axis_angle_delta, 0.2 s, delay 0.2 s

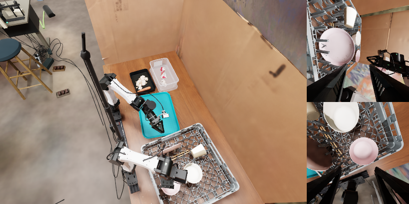R 217 -402 246, 14 -6 -99, -42 -91 0, 71. L 269 -131 254, 30 -89 -35, 5 -35 94, 52. Camera 91 -505 1277, 16 50 -85, 95 -31 0

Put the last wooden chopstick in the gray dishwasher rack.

right position: 0.0 0.0 0.0; rotation: -0.46 0.42 -0.78 0.1; gripper: 7.1
left position: -0.1 0.3 0.8; rotation: -0.69 -0.51 -0.52 1.1; gripper: 5.3
